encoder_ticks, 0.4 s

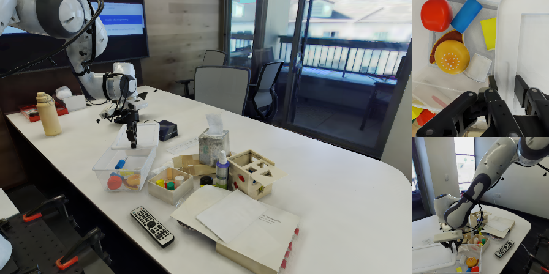R joints 13 49 13 -95 -18 138 78, 595 275 145, -5 -5 -100, 67 74 -7, 27. Camera 41 -599 649, 69 58 -43, 64 -77 -1
2198,2605,2198,966,1839,3617,2930,27

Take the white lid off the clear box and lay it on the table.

2190,2580,2204,932,1838,3645,2928,0
